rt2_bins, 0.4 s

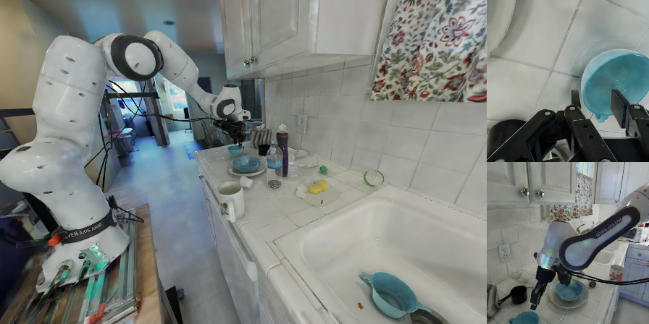R 687 261 94, 20 28 -94, -30 93 22, 36. Camera 217 -603 376, 46 80 -38, 85 -52 -7

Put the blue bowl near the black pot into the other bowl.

0 131 131 108 128 128 128 152
